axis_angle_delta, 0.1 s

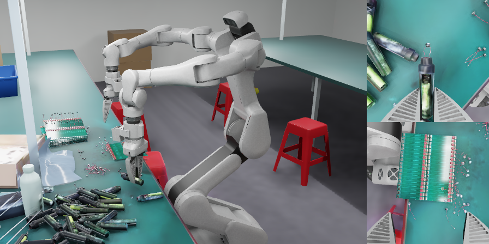R 321 -329 130, -1 14 -99, 100 8 0, 119. L 365 204 65, 1 -1 -100, -79 -62 0, 20. Base. Camera 692 1630 830, -33 -88 -34, -94 35 0

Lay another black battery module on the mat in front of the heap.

right position: 0.0 0.0 0.0; rotation: -0.99 0.05 -0.15 0.1
left position: -0.6 0.4 0.1; rotation: 0.02 0.01 1.00 8.4; gripper: 1.5
base: 0.0 0.0 0.0
